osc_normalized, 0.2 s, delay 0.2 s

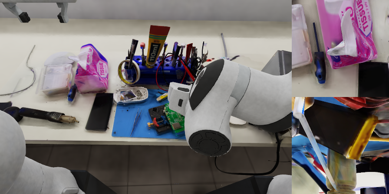R 316 -107 79, 85 -22 -47, 25 97 0, 38. L 325 310 309, -2 -1 -100, 0 -100 1, 78. Camera -29 63 485, 60 2 -80, 3 -100 0

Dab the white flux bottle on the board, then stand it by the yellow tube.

[0.089, -0.021, -0.076, -0.001, 0.006, 0.001, 0.03, 0.000, 0.000, 0.000, 0.000, 0.000, 0.000, -1.00]
